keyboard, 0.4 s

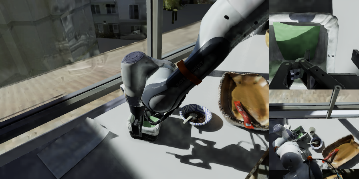R -2 565 540, 4 99 12, -30 12 -95, 78. Camera 649, -3 56 83, 100 6 0

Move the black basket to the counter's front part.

> f2 x53
